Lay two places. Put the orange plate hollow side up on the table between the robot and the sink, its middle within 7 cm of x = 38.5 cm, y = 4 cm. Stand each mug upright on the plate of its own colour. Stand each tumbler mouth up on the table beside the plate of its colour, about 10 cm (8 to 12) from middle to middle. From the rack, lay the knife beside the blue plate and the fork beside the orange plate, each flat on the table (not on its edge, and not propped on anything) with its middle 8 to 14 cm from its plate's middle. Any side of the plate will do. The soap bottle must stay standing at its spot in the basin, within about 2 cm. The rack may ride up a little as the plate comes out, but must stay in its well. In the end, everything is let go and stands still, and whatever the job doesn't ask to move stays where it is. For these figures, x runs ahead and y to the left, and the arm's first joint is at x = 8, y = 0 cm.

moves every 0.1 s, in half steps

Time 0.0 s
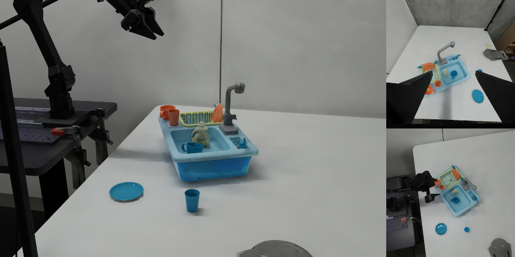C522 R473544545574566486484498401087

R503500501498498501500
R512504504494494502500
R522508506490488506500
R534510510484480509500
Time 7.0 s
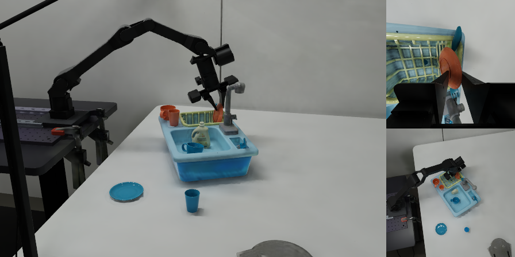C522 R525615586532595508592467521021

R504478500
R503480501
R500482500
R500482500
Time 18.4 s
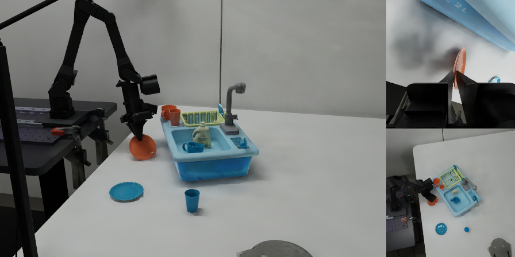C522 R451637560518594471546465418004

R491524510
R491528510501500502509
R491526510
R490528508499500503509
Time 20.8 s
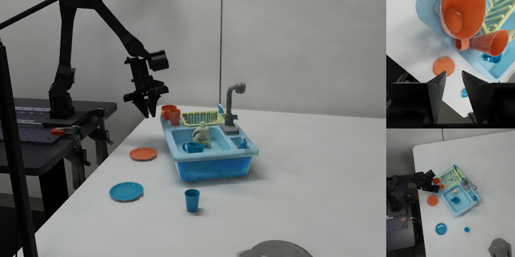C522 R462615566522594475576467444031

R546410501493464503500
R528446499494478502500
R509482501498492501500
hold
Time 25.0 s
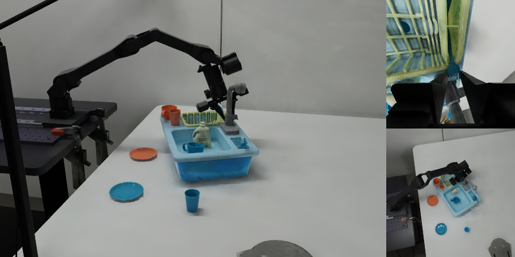C522 R533621567536592483592468520024

R499502498500500500495
R500500500500500500494
R500500500500502500495
R499500498500502500495
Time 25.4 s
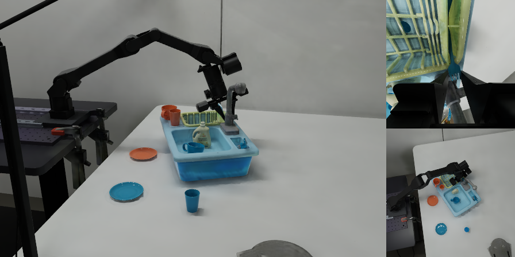C522 R533621567536592483593468520022

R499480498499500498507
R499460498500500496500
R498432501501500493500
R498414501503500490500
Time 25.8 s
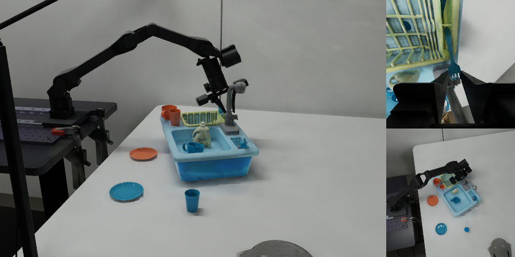C522 R533611567539590483591464520022

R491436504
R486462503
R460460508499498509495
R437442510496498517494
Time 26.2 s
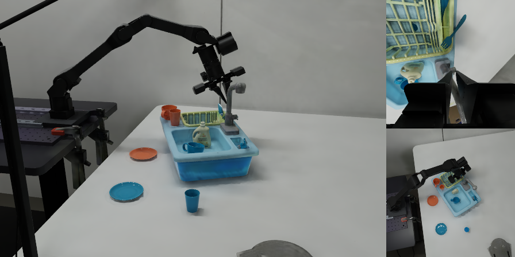C522 R529601568538591483592466520007

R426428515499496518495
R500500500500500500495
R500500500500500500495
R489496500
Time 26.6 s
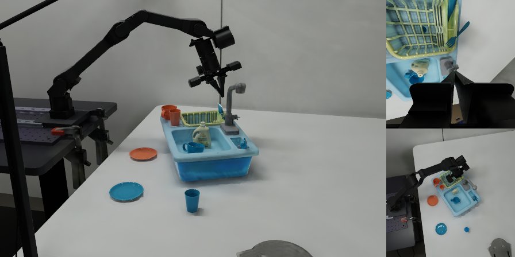C522 R526598568536592483592467521000

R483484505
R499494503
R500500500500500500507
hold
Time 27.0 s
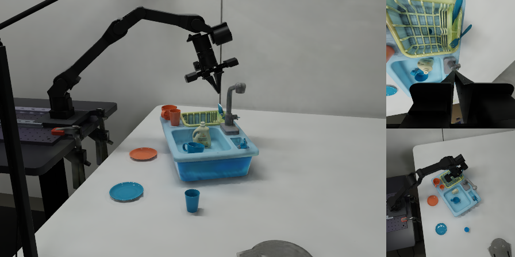C522 R523595569533593483593470522000

hold
hold
hold
R507508506507510497514
R514516514515518494508
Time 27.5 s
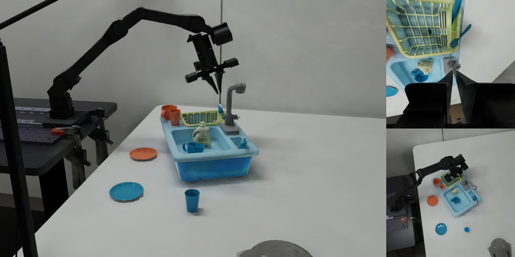C522 R524596569534593483593469518009

R515516516516520491500
R516514517516518491500
R516516519519520492508
R515514516517518493500
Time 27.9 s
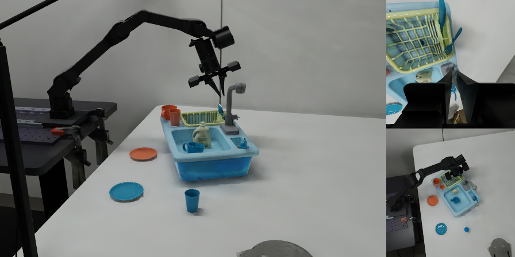C522 R526599572537592489593463500009

R515514516519520492509
R515516516519522492506
R514514514517518493500
R515516516517518495505
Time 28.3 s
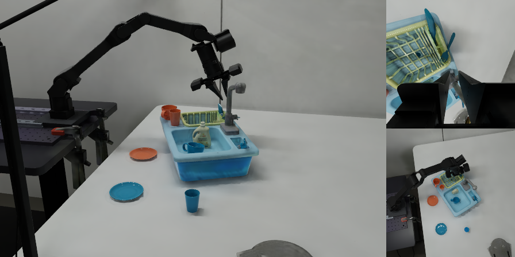C522 R529602574539592493590460485017

R516516517519520494505
R513512516516518496500
R512514514517518495505
R514514518519520494506
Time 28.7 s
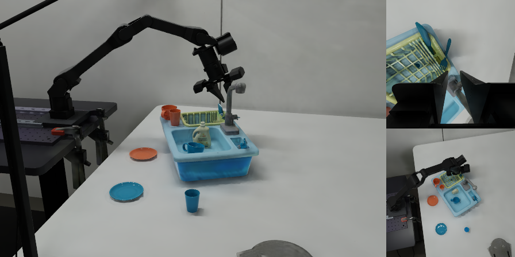C522 R531606578542591499586460467026

R513512516517518495500
R512512514518518497505
R513514521520520496505
R511512517518516497500
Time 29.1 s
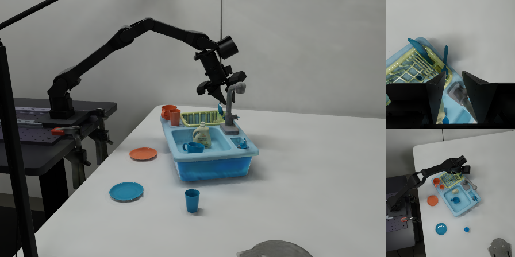C522 R533609581544590504579463450033

R510512515518516497505
R511512517518516497505
R510514515517516500500
R510512513517514500500
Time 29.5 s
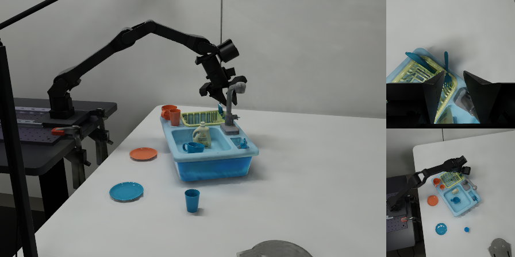C522 R535612583546588509572469438038

R510508513516514498500
R507508512514514498500
R507510512513512499500
R506510510513510499500
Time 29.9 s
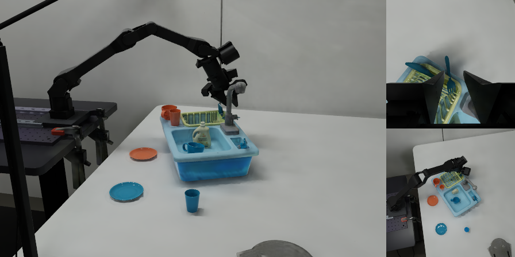C522 R536614586548587512566474429038

R506506509511510500500
R504506509511508500500
R506504509509508501500
R506506509508508499500
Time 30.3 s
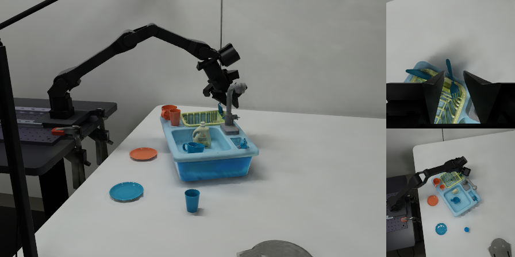C522 R537615587548586515562479424038

R506504509508508499500
R502504506506504500500
R502502506506504500500
R503502507508506499500
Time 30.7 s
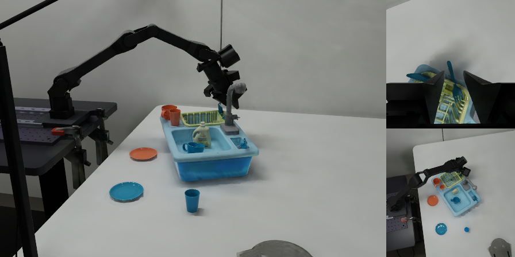C522 R538616588549585517558482420038

R505504507509508501500
R505504507509506501500
R505504507509506501500
R505506507509508501500
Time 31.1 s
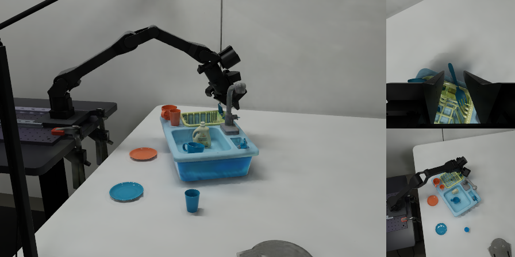C522 R538617590550585519554488416038

R503504507506506500500
R500502506
hold
hold
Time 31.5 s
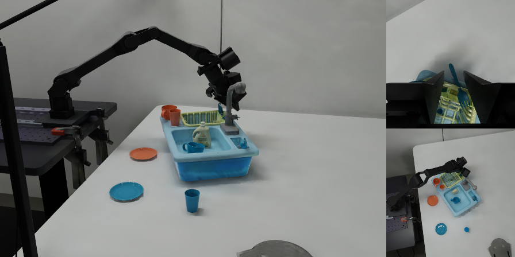C522 R539618590550584520551489415038

R503496501
hold
hold
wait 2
R502510504503500501495
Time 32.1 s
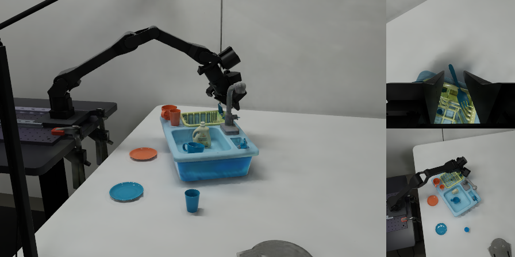C522 R539618590550584520552489415036

R504514505504502500495
R506516504
R506516504
R506512504503500501500
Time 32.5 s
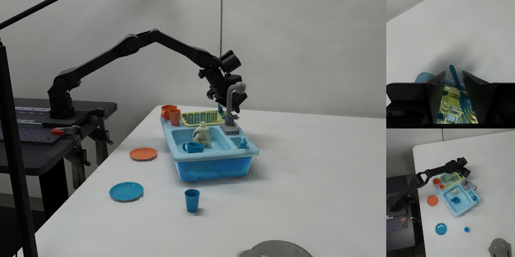C522 R540621591550584521551491415033

R504510505
R503510503504500500500
R503510501
R503510503
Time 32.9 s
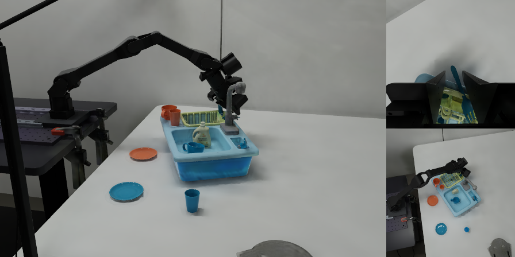C522 R540623592550584523551493414033

R503508503
R505508502
R505508502
R504508500
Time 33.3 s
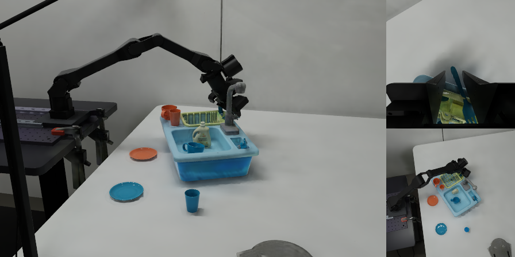C522 R541625592550584523551493414033

R504506500
R505508502
R505506502
R505508502500502500495
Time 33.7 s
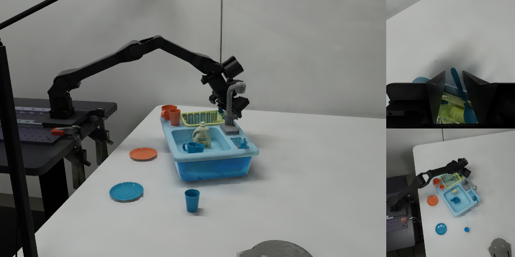C522 R542626593550584523551493414033

R505508502500502500495
R504504500
hold
hold
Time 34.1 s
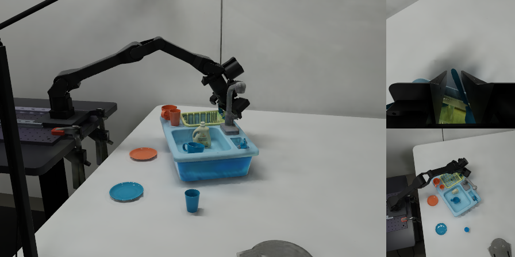C522 R542627593550583523551493414028

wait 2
R501502497499484498495
R502500495498470496495
R501498497500470494492
R500500500500480496492
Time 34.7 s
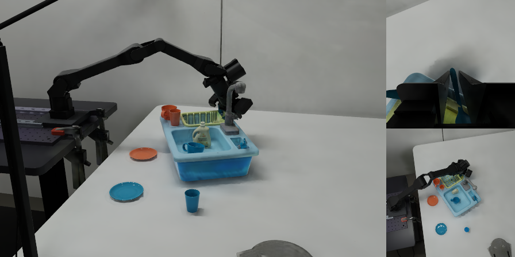C522 R543627592548582531563492423015

R498502501499490498493
R500500500499496498495
R500500500500500500495
R500500500500500500495
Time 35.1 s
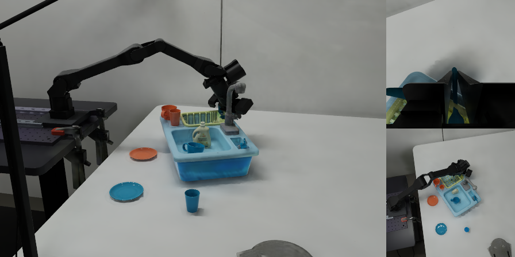C522 R543628593548582532565491425009

R500500500500500500495
R498500501500500500495
R498500501500500500495
R497482499500500500506
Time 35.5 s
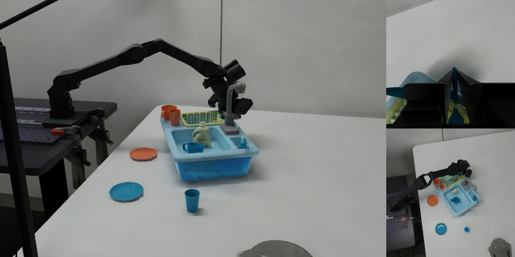C522 R543627593548582532565491425009

R493464494
R497470497
R499490498
hold
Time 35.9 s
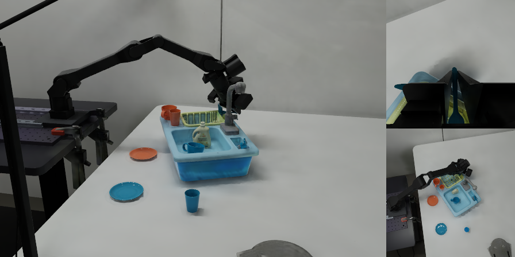C522 R542623592548582532565491425009

hold
hold
hold
R484480504
R471458508
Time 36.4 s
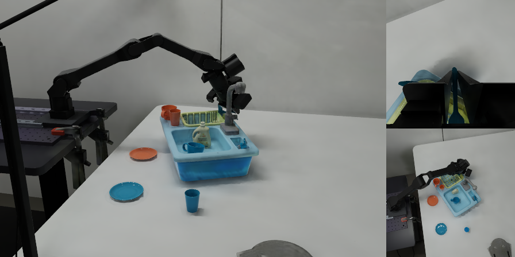C522 R540621592547582532565492425009

R449440508502510499500
R435432509504520498500
R425432511504526500500
R425432511504526498500
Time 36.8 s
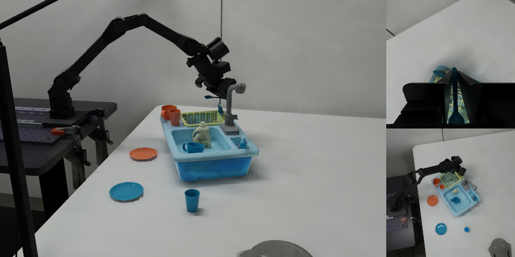C522 R530609594551581528557492418009

R424432509504526498500
R424434509504526498500
R454462504502516499500
R485486500
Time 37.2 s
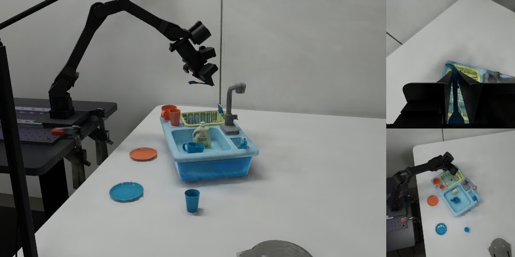C522 R516596596556580520543493410009

R499502498
hold
hold
hold
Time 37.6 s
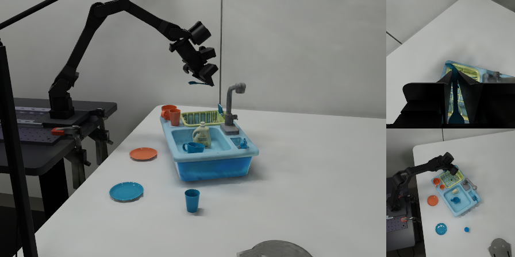C522 R516596596556580520543493410009

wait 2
R498504490
R497514467502506499500
R495526435502512499500
R487536404504520498500
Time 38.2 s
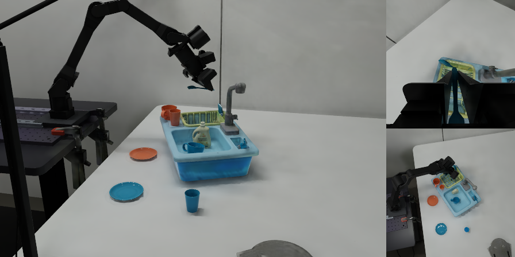C522 R515600587558580518538493408009

R474544383504524498500
R458550366504526498500
R444554357505530496500
R424556356505532496500
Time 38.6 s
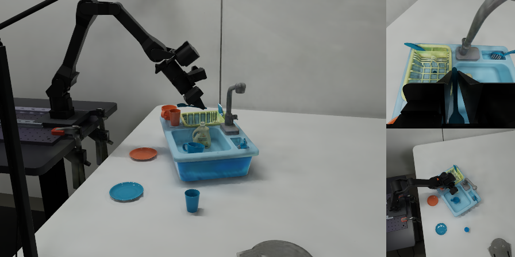C522 R506610560562578508518496402009

R408554365505532496500
R399548379505532496500
R391544395502532495500
R393536416502528495500
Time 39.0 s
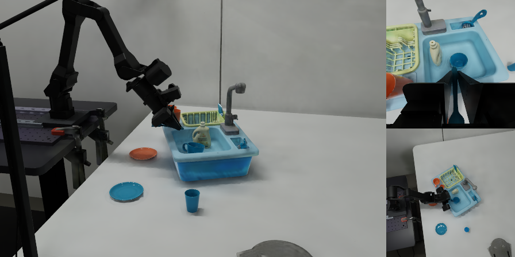C522 R485619537565576496496498400009

R400530435502524495500
R414522453503520497500
R434516471501516497500
R461508483501510497500
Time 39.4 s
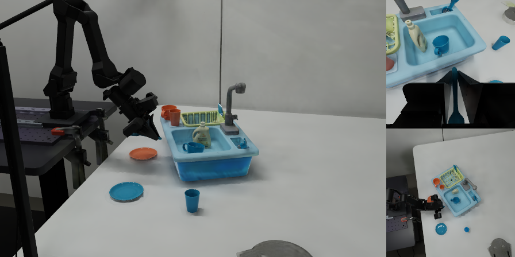C522 R469623529566575488482500402009

R487502494
hold
hold
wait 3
R500512500500500500508
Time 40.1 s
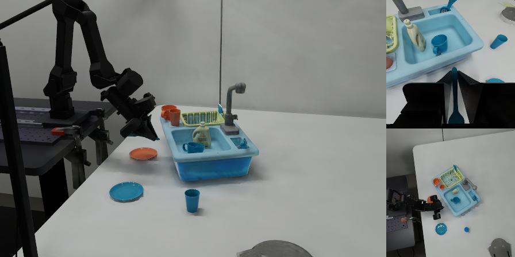C522 R468623528566574488482500402009

R500524500
R499530503
R501530502
R501532502
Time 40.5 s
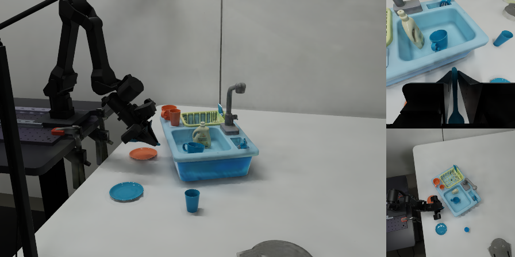C522 R469628529566574488482500402010

R499526498
R500524500
R498530501
R500532500498498501500
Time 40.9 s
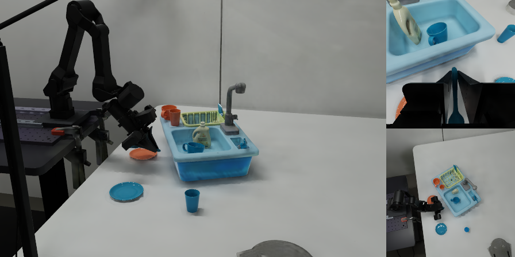C522 R469633529566574488482500402010

R500530500
R500530500
R500526500
R502524499
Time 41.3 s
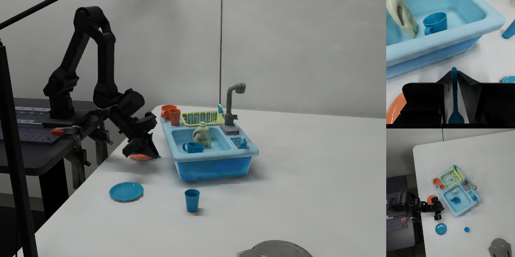C522 R469639529566574488482500402010

R500528500
R500530500
R500532500
R500530500
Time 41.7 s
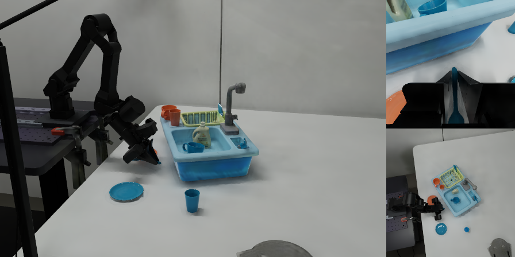C522 R469645529566574488483500402010

R500526500
R500522500
R500520500
R500512500500500500517
